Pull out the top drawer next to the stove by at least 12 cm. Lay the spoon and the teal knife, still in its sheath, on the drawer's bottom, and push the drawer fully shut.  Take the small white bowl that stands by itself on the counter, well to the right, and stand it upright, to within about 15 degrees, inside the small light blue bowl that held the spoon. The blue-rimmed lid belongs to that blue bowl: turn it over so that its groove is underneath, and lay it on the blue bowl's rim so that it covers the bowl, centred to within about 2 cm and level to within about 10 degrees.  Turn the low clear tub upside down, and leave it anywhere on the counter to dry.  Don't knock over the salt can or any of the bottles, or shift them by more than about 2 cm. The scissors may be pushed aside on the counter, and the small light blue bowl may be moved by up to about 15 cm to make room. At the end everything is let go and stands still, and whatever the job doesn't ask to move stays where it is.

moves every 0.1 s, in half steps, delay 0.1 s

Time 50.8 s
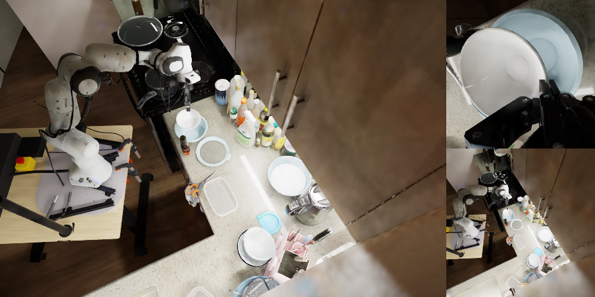C562 R456818478502590456493544590005e363710444

R504498505
R506498504
R506498504
R503500503
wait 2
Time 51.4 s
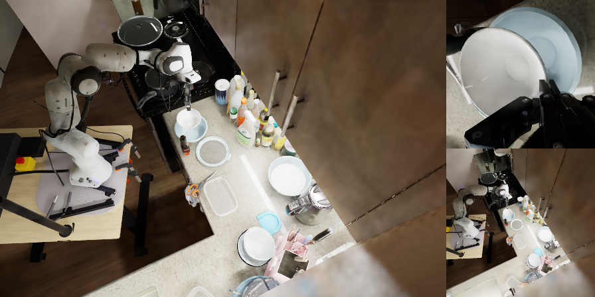C562 R457817479503590456493544590005e363711444

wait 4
R506528493506500500496
R512556486511500500496
R509586485511500500496
R502604484510500502496
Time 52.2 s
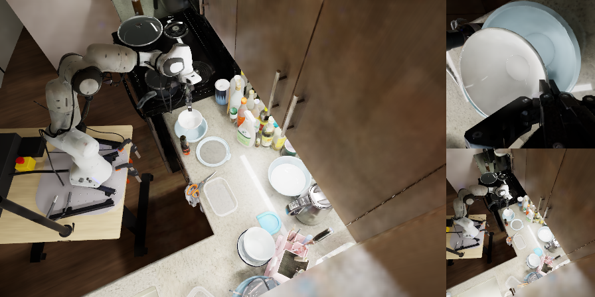C562 R459822478505591458493542590005e364712446

R494610490508500503496
R488608498507500506496
R487584501507502506496
R488562503506502504496
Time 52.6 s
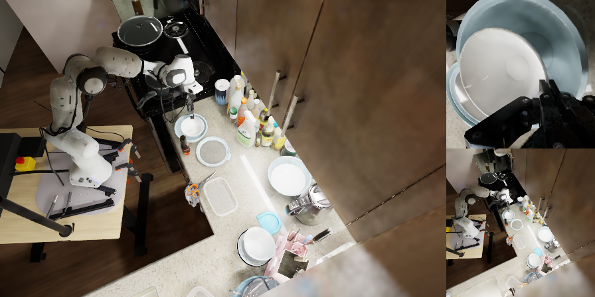C562 R460837476505591459493542591005e367715449

R488540503506502504496
R488528503506502504496
R486516504506504504496
R488512503507504506496
